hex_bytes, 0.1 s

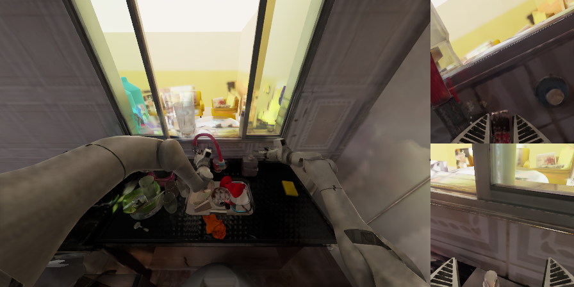R 310 504 684, -34 42 84, 92 0 38, 99. L -108 552 734, -15 21 97, 89 46 4, 23. Base. Camera 743, 0 55 84, 100 0 0

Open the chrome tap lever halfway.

8008008008008008002B47D97E88167E7812877D06800800800
